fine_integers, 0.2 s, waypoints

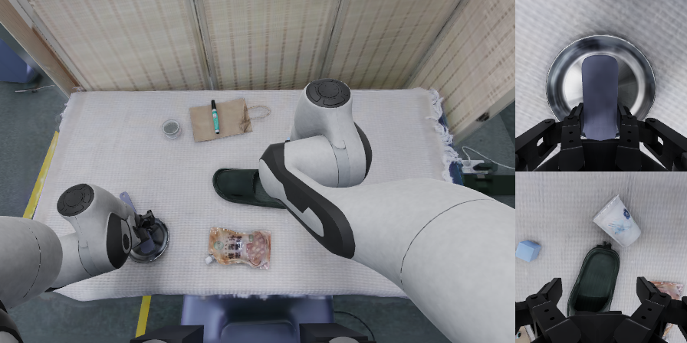R 473 -143 189, 0 0 -100, -100 -4 0, 85. L 355 316 34, 0 0 -100, -51 86 0, 35. Camera 189 -28 880, 38 0 -92, -2 -100 0
47284,-14298,18913,22622,-21773,21,8488,35474,31614,3384,-8246,30275,10,3548

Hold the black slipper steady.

47285,-14304,18913,22623,-21769,17,8500,35474,31613,3368,-8245,30278,12,6357
